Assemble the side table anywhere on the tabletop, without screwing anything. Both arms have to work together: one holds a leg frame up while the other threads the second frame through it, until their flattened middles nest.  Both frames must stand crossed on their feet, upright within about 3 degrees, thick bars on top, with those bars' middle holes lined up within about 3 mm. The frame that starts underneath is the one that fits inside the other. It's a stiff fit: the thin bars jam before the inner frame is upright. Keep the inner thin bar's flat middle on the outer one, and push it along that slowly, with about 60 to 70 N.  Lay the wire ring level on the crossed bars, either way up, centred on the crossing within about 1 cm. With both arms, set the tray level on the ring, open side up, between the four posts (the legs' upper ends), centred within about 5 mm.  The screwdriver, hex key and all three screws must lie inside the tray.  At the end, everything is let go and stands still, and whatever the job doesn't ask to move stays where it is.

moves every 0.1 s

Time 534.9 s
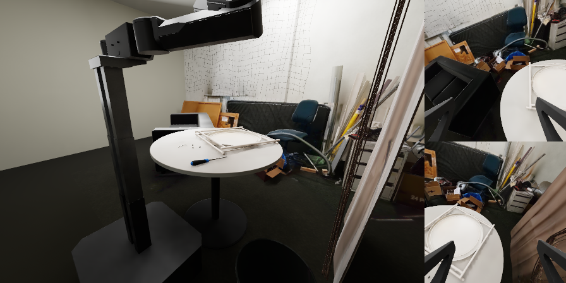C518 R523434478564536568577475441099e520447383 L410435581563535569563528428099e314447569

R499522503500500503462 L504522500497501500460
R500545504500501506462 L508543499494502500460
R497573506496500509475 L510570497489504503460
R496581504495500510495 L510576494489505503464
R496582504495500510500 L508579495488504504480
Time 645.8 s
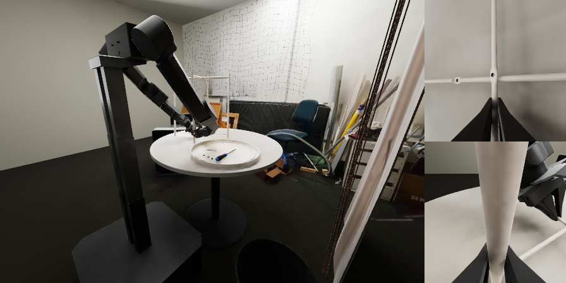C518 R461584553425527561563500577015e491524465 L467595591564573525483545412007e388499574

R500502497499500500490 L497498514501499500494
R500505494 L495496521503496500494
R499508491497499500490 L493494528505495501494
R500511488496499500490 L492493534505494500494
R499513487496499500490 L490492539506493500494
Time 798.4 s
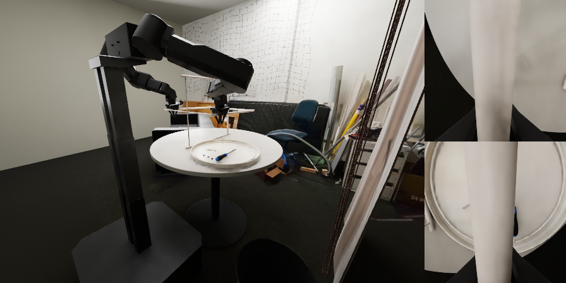C518 R512553496506600508575501433020e529482427 L424555573505600507576500434023e357477585

R493537478493501503500 L482516490498500509500
R492541477493502504500 L482513491499500508500
R492542477493502504500 L483512492499500508500
R492541477493502504500 L483513491498500508500
R491540478493502504500 L482513492499500508500
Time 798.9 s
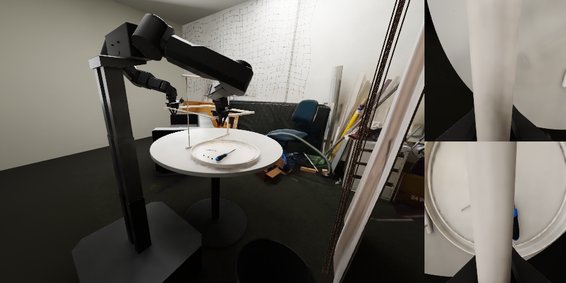C518 R513557495505599510575503433020e529484425 L424551573502600508575503434024e359474586

R490534478492502504500 L482519493498500507500
R490528479492501503500 L481526493497500506500
R490522479491501502500 L480531493497499506500
R490518479491501502500 L479535493496498506500
R491514480491500501500 L479539493496498506500
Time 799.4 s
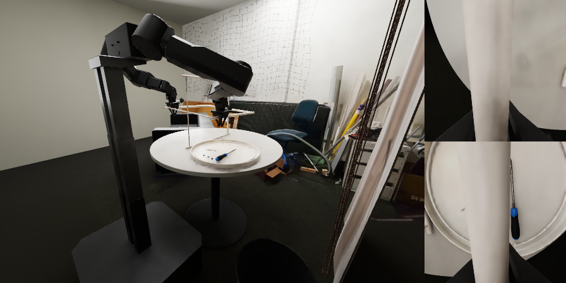C518 R513557495505599509574502432020e529484425 L424551573504600508575502433024e359474586

R493513479491499501500 L479541492495498506500
R492514480492499501500 L479540491495498506500
R493515480492500500500 L480539491495498506500
R493521479492500501500 L480532490496498508500
R492527479493500502500 L480526491497498509500
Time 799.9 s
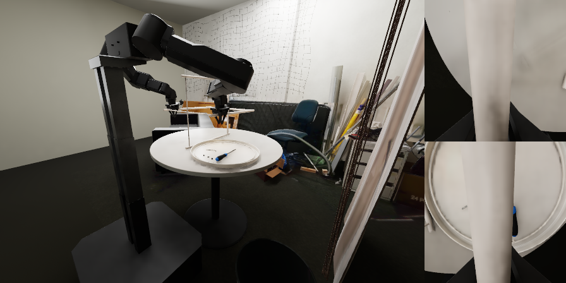C518 R513553496506600508574501433020e529482426 L424555573506600507575500434023e357477585

R493532479493500503500 L481521491498499509500
R492537478494500504500 L482516491498499508500
R493540477493502504500 L482513492498500508500
R492542477493503504500 L482512492499500508500
R491540478493502504500 L482513492499500508500
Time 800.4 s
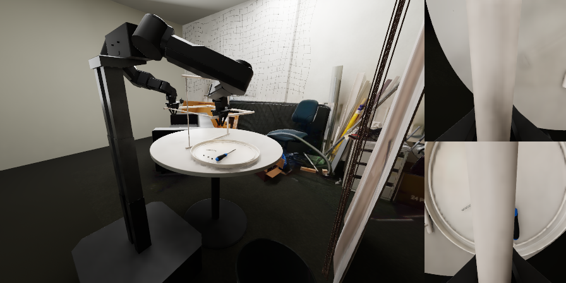C518 R513557496505599510575503434020e529484425 L424552573503600508575503434023e359475585

R491539478493502504500 L482514491498500508500
R491533478492502503500 L482520492498500507500
R491528478492502503500 L482525493498499506500
R491522479491501502500 L480531492497499506500
R491518479491501502500 L480535492496499505500
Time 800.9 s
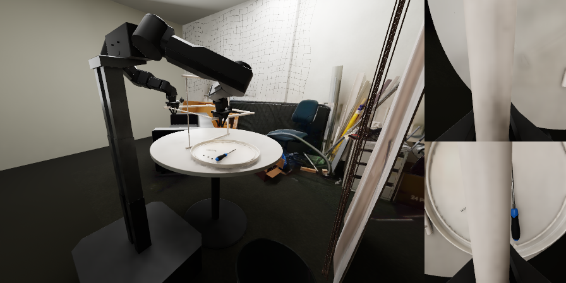C518 R513558495504599509574503433020e528485425 L424551573504600508575503434023e359474586

R492514479491500501500 L480539492495499506500
R493512479491499500500 L479541492495498507500
R493513479492499500500 L480540491495498506500
R493515479492500501500 L480538490495498506500
R493521479492500502500 L480531491496498507500
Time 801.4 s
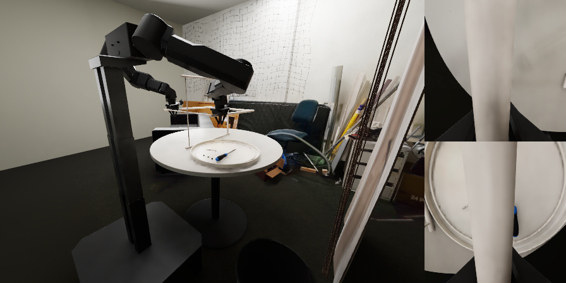C518 R512554496506600508574501433020e529483426 L424555573506600507575500434023e357477585

R494527479493500502500 L481526491497498508500
R494532478493500502500 L481521491498498509500
R493536478494501503500 L482516490498499509500
R493540477494502503500 L483513491498500508500
R493541476493503504500 L483511491499501508500
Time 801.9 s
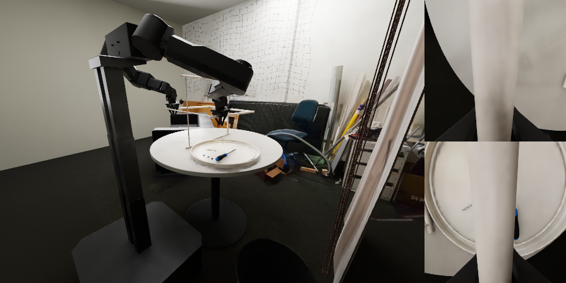C518 R513555496506599510575502434020e529483425 L423553573503600507576502435023e358476585

R492540477492502504500 L482513492499500508500
R491539477492502504500 L483514492499500507500
R491533478492502504500 L482520492498500506500
R491528478492501503500 L481525492497500506500
R491522478491501502500 L480530493496499506500
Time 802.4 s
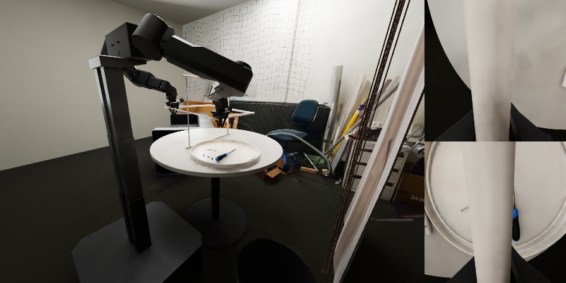C518 R513558495505599510574503433020e528485425 L424551573503600508575503433024e359474586

R491518478491501502500 L480535493496499506500
R492514479491500501500 L479539493496498506500
R493512479492499500500 L479541492495497506500
R493514479492500500500 L480539491495497506500
R493515479492500501500 L480538491496498507500
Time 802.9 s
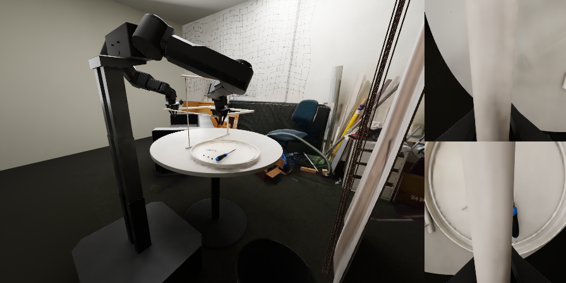C518 R513554496506599508574501433020e529483426 L424555573506600507575500434023e357476585

R493521478492500502500 L480532490496499508500
R493526479493500502500 L480526490497499508500
R493532478493500503500 L481521491497499508500
R493536478493501503500 L482516490498499509500
R493540477493502503500 L483513491499500509500
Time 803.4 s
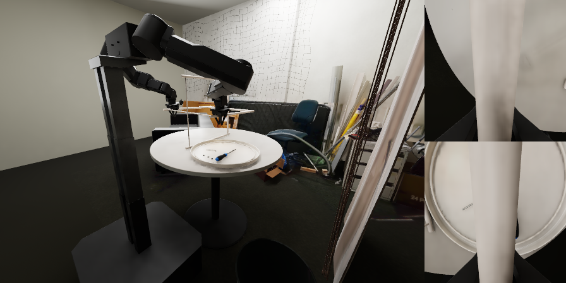C518 R512555496506599509575502434020e529483426 L423555573504600507576502435023e358476585

R493541476493503504500 L483511491499501508500
R492538478493502504500 L484512491498500507500
R492535480493502504500 L485512493499500506500
R491532482494501504500 L485513494499500506500
R491527484494501503500 L485515494498500506500
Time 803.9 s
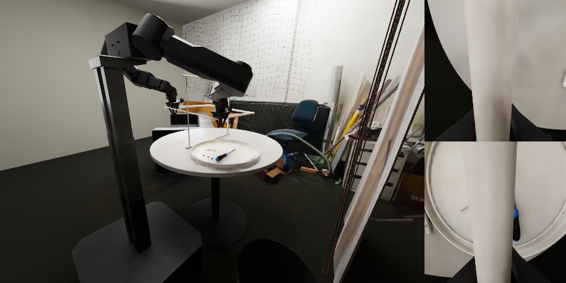C518 R513558495504599510574504433020e528485425 L424551573502600508575504434024e360474586

R492523485494501502500 L486516494498500505500
R492520486495500502500 L487516495499500504500
R492519487495500502500 L487516495498499504500
R492519487495500502500 L487517495498499505500
R492519487495500502500 L487517496498499504500
R492519487495500502500 L487517495498500504500
R492519487495500502500 L486517496498499505500
R492519487495500502500 L486516496499499505500
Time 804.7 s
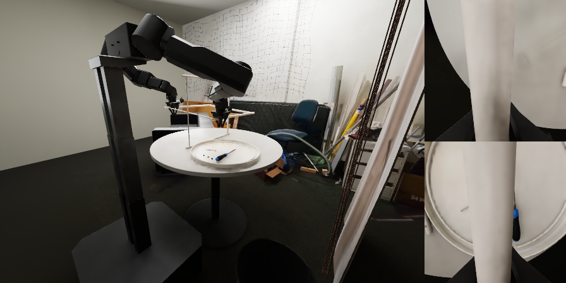C518 R513559495504599510574504433020e528485424 L424551572503600508575503433024e360474586

R492519487495500502500 L487516496499499505500
R492519487495500502500 L487517495498499505500
R492519487495500502500 L487517495498499505500e497511498
R492518485494501502500 L485521495498499505500
R492517483493501502500 L484525494497498504500
R492516482492500501500 L482531493496498505500
R492515480492500501500 L480537492496498506500e498515496
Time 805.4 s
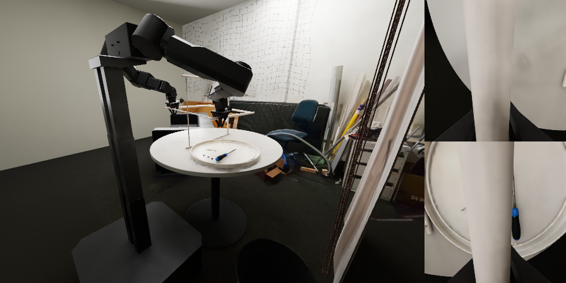C518 R513558496504600509574503433020e528485425 L424552573504600508575502434024e358475585

R493514479492500501500 L479539492495498506500
R492513480492500500500 L479540492496499506500
R493513479492500500500 L479539491496498507500
R493515479492499501500 L480537490495498507500
R493522478492500502500 L481531490496498508500
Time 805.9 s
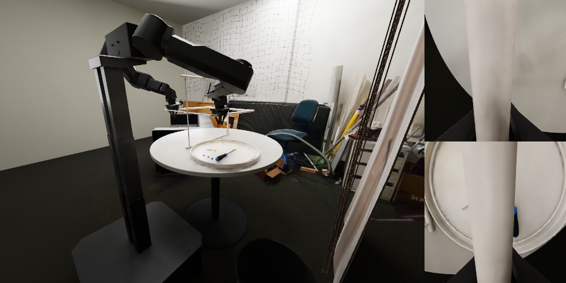C518 R512554496506600508574501433020e529483426 L423556573505600507575501434023e357477585

R494527478493500502500 L481525490497498508500
R494532478493501503500 L482520490497499508500
R493536477493501503500 L482516490497500508500
R493540477493502504500 L483512491498500508500
R493541476493502504500 L483511491499500508500
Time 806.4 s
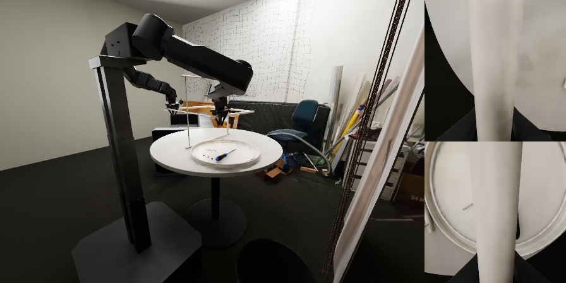C518 R512556496505599510575503434020e529484426 L423553573503600507576502435023e358476585

R493540476493503504500 L483512491499500508500
R493539476493503504500 L483513491499500508500
R492533477492502503500 L483519492498500507500
R491527478491501502500 L482525492497500506500
R491521479491501502500 L481531493496499505500
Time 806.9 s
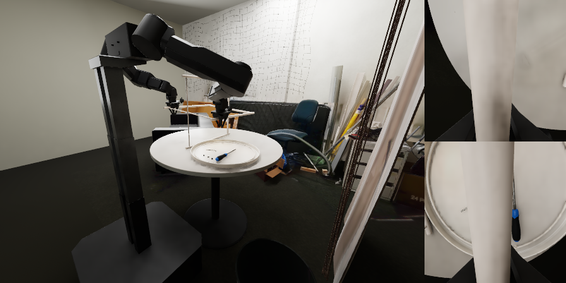C518 R513559495504599510574503433020e528485425 L424551573503600508575503434023e360475586

R492517479491500501500 L480535493496499505500
R492514479491500501500 L479539492495498506500
R493512479491500500500 L479540491495498507500
R493513479492500500500 L480539491495498506500
R493514479492499501500 L480538491496498506500
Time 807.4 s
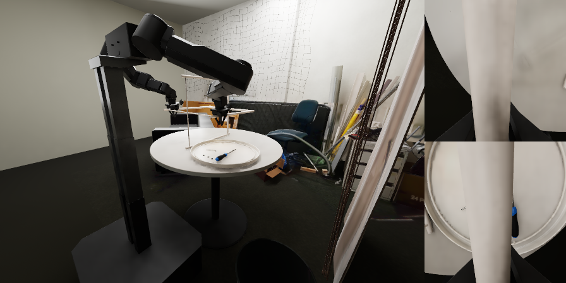C518 R512555496506600508574501433020e529483427 L424555573505600507575501434023e357477585

R493520479493499502500 L480532491496498507500
R494526479493500502500 L481526490497498508500
R494532477493501502500 L481520490497499509500
R494536477493501503500 L482515490497499509500
R493540477493502504500 L483512491499500508500
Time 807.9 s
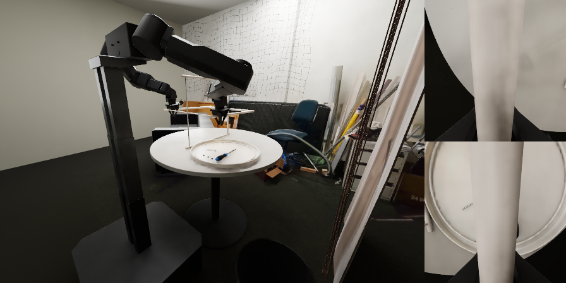C518 R512556496506599509575502434020e529483426 L423555573503600507576502435023e358477585

R493541476493503504500 L483511492499500507500
R493538478494502504500 L484511491499500507500
R493534479494502504500 L485512493499500507500
R492532481494502503500 L485513492498501506500
R491527483494501503500 L485515494498500505500
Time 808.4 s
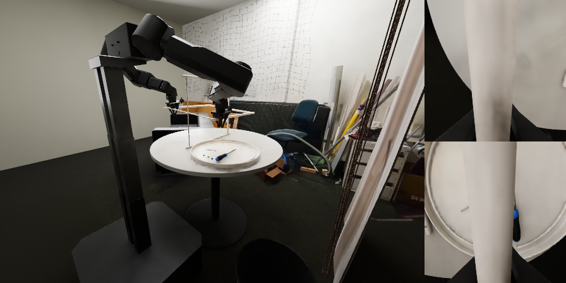C518 R513559495504599510574504433020e528485424 L424551572503600508575503434024e360474586

R491523485494501502500 L486516495498500505500
R491519486494500502500 L486517496499499505500
R491518487495500502500 L486517496499499505500
R491518487495500502500 L486517495498499505500
R491518487495500502500 L486517495498499505500
R491518487495500502500 L486517496498499505500
R491518487495500502500 L486517496498500505500
R491518487495500502500 L486517496499499505500
R491518487495500502500 L486517496499499505500
R491518487495499502500 L486517496498499505500
R491518487495499502500 L486517495498499505500
R491518486494500502500 L485521495498499505500
R491517484493500502500 L484525495497499505500
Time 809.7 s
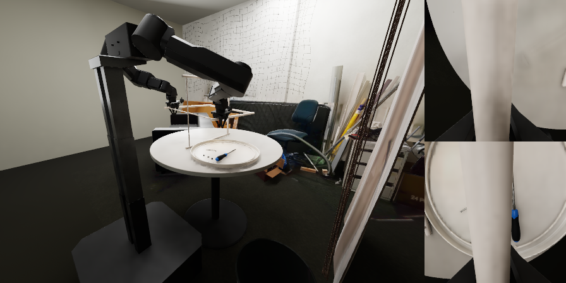C518 R513559495505599510574503433020e528486424 L424551572503600508575503434024e360474586

R491515483492500502500 L481531494497499505500
R492514481492500501500 L480536493496498506500
R493513480492499500500 L479538493496497506500
R493512480492499500500 L480539491495498506500
R493513480492500501500 L481538491495498506500
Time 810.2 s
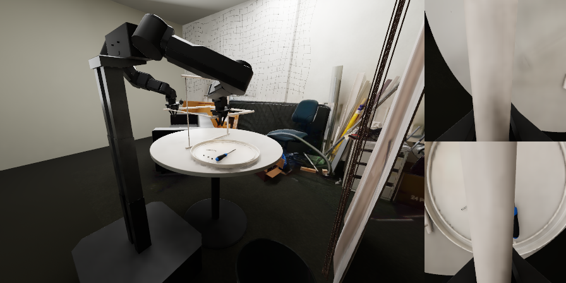C518 R513556496505600508574501433020e529484426 L424555573505600507575501434023e357477585

R493514480492500501500 L480536491496498507500
R493521480493500501500 L481530491496498507500
R493526479493500502500 L481525491497499508500
R493531479494500503500 L482520491497499508500
R493535478494500503500 L482516491498499508500
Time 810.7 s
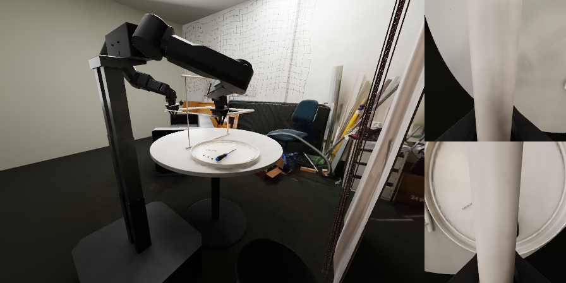C518 R512555496506599509575502434020e529483426 L423556573504600507575501434023e358477585

R493538478494502503500 L483512491499500508500
R493540477493503504500 L483511492499500508500
R492539477493502504500 L483512492498500508500
R491538478493502504500 L483513492499500507500
R490532479492501503500 L482519493499500506500
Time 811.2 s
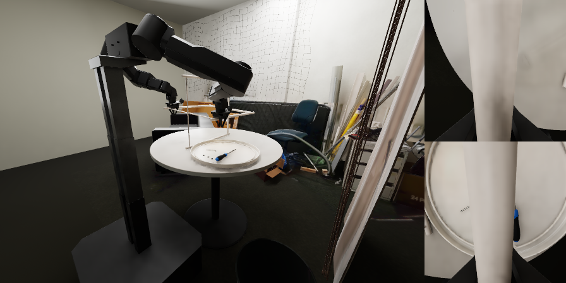C518 R513559495505599510574503433020e528485425 L424552573503600508575503434024e359475585

R490527479492501503500 L481525493497500506500
R490521480492501502500 L480530493496499506500
R491517480491501502500 L479534493496498506500
R491513480491500501500 L479538493496497506500
R493511480492499500500 L479540493496497506500
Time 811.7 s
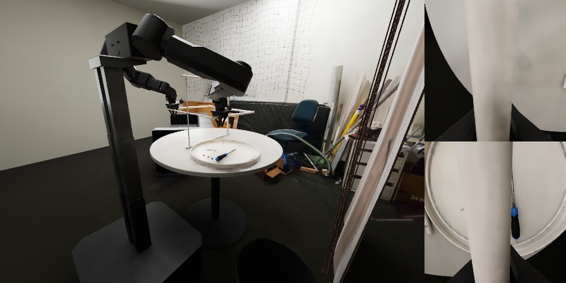C518 R513557495505600508573502432020e529485426 L424553573505600508575502434024e358476585

R492513481492499501500 L480539491495498506500
R493514480492499501500 L480537491495498507500
R494520479493500501500 L481530491496498507500
R493526479493500502500 L481525491497499508500
R494531478493501502500 L482520491498499508500
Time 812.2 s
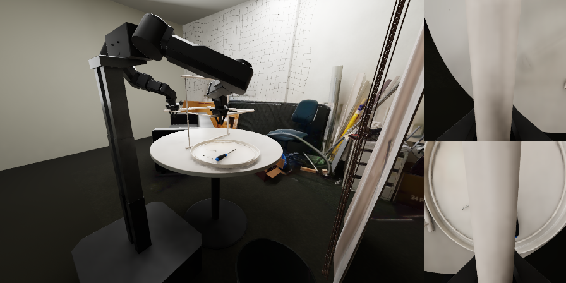C518 R512555496506600508575501433020e529483427 L423556573505600507575500434023e357478585

R494535478494501503500 L483515491498499508500
R493539478494501503500 L483512491498500508500
R493540477493502504500 L483511491499500508500
R493536478493502504500 L484512493499500507500
R493534480494502504500 L485513492499500506500
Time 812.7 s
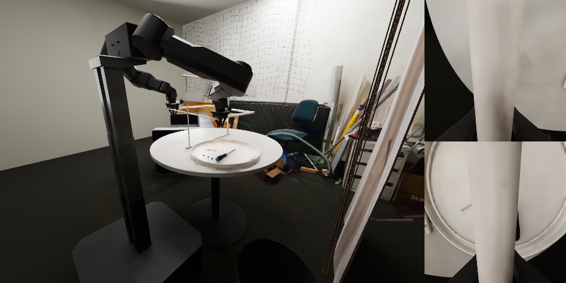C518 R513558496505599510575503434020e528485425 L424553573503600508575503434023e359475585

R492531481494502503500 L486513493499500506500
R492527483494502502500 L486515493498500506500
R492522485494501502500 L487516495498500505500
R491519487495500502500 L487517496499500504500
R491519487495500502500 L487517496499500504500
R491519487495500502500 L486517495498500505500
R491519487495500502500 L486517495498500505500
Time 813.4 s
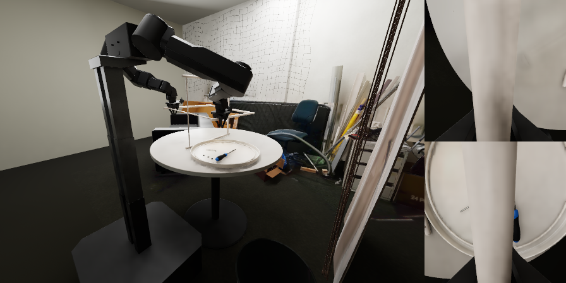C518 R513559495505599510574503433020e528485425 L424552572503600508575503434024e360475586

R491519487495500502500 L486517495498499505500
R491519487495500502500 L486517496498499505500
R491519487495500502500 L486517496499500505500
R491519487495500502500 L486517496499499505500
R491519487495500502500 L486517496498499505500
R491519487495500502500 L486517495498500505500
R491519487495500502500 L486517496499499505500
R491518486494500502500 L485521495498499505500
R491517484493500502500 L484525494497499505500
R491516483492500502500 L482530494497499505500
R492515481492500501500 L480535493496498506500
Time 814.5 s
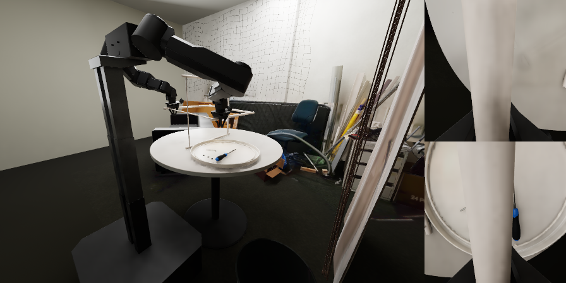C518 R513558495504600509574503433020e528485425 L424553573504600508575502433024e359475585

R493513480492500500500 L479538493496498506500
R493513480492500500500 L480539492496498506500
R492514480492499501500 L480538491495498506500
R492515480492499501500 L480536491495498507500
R493521480493500502500 L480530491496498507500
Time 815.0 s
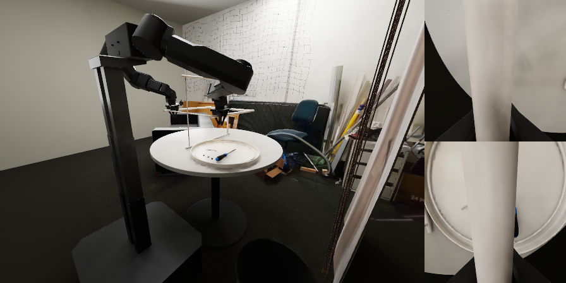C518 R513555496506600508574501433020e529483427 L424556573506600507575500433023e357478585

R493526479493500502500 L481525491497498508500
R493531479494501503500 L481520491498498508500
R493535479494501503500 L482516491498499508500
R493539478494502504500 L483512491498500508500
R493540477493502504500 L483511491499500508500
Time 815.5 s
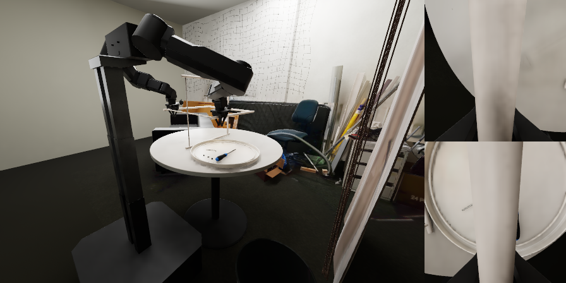C518 R513557496505599510575503434020e529484426 L423554573503600507576502435023e358477585

R493539477493502504500 L484512492499500508500
R492538477493502504500 L483513492498500507500
R491532479492502503500 L483519493498500506500
R491526479492502502500 L481525494498500506500
R491521480492501502500 L480530494497499506500
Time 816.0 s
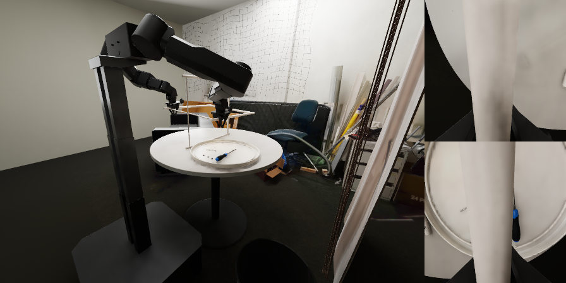C518 R513559495505599510574503433020e528485425 L424552572503600508575503434023e359475585

R491517480491500502500 L479534493497498506500
R492513480491500501500 L479538493496498506500
R493511480492500500500 L479540493495498506500
R492512481492499500500 L480539492496498506500
R493514480492499500500 L480537491496498506500
